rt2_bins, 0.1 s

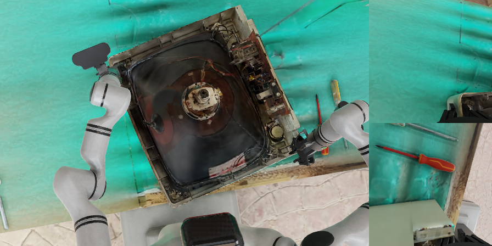R 196 -335 116, -26 15 -95, -94 -26 21, 19. L 539 163 93, 39 -2 -92, 22 -97 12, 18. Camera 253 97 1449, 7 -9 -99, -15 -99 8

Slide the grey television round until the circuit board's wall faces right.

0 128 128 128 128 128 128 177 128 128 128 128 128 128 184
